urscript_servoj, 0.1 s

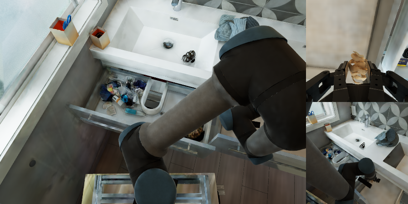R joints -230 -46 122 -177 -76 -236, 489 -290 -114, 31 0 -95, -11 99 -3, 37. Camera -12 -7 814, 41 15 -90, 31 -95 -2
servoj([-4.0223, -0.8111, 2.1348, -3.0964, -1.3309, -4.1143])
rq_move(144)

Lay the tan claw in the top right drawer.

servoj([-4.0366, -0.6341, 1.9718, -3.0805, -1.3536, -4.1062])
rq_move(255)
